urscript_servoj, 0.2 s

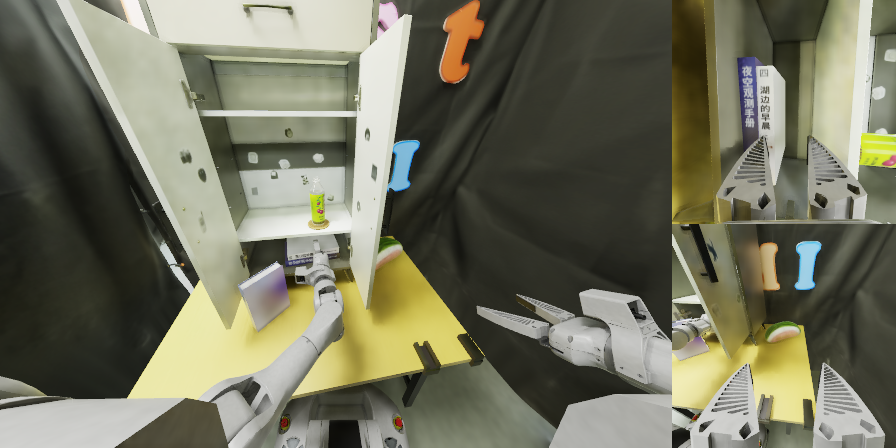R joints -124 -5 61 -150 28 -41 49, 194 -400 343, 84 22 -49, 25 -97 1, 119. L joints 60 -1 37 -73 -105 -46 -4, 572 112 229, 97 19 -15, 14 5 99, 72. Base. Camera -114 24 765, 86 0 -51, 0 -100 0
servoj([-2.1592, -0.0930, 1.0619, -2.6167, 0.4811, -0.7197, 0.8547]) # right
rq_move(2) # right
servoj([1.0406, -0.0247, 0.6428, -1.2827, -1.8276, -0.8091, -0.0618]) # left
rq_move(101) # left
set_base([0.000, 0.000, 0.0000])

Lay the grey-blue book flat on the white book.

servoj([1.0519, -0.0213, 0.6470, -1.2981, -1.8217, -0.8150, -0.0572]) # left
rq_move(102) # left
set_base([0.000, 0.000, -0.0003])
